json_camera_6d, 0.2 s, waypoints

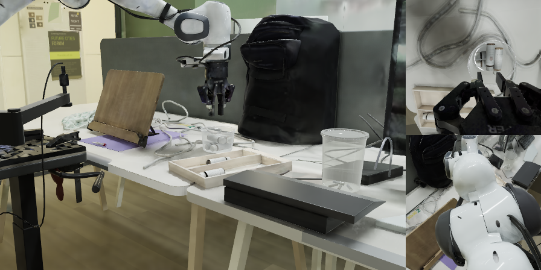R 43 -75 1353, -1 98 19, 82 -10 57, 34. Camera 337, 0 -98 -21
{"arm": {"position": [0.043, -0.075, 1.353], "rotation": [-0.579, -0.164, 0.799, 0.815, -0.104, 0.570], "gripper": 0.034}}

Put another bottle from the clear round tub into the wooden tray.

{"arm": {"position": [0.048, -0.068, 1.356], "rotation": [-0.573, -0.175, 0.801, 0.820, -0.113, 0.562], "gripper": 0.034}}
